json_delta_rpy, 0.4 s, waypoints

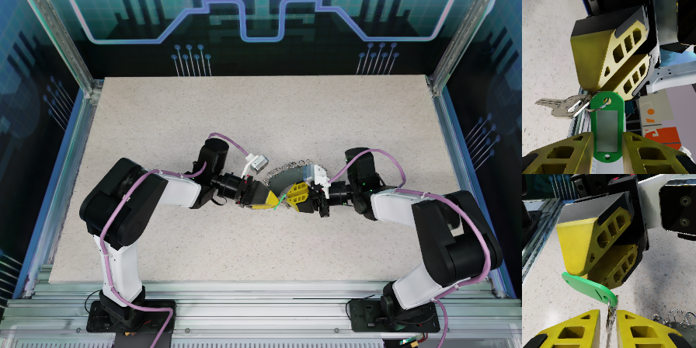R 255 -70 126, 3 96 -27, 100 -4 -3, 12. L 240 -27 131, -33 -93 -13, -27 -4 96, 20. Camera -159 -2 953, 50 1 -86, 0 -100 -1

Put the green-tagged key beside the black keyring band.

{"right": {"position": {"x": 0.9, "y": 0.4, "z": 4.5}, "rotation": {"roll": 0.1, "pitch": -0.5, "yaw": 0.0}, "grip": 0.11}, "left": {"position": {"x": 0.1, "y": 0.0, "z": 0.0}, "grip": 0.11}}
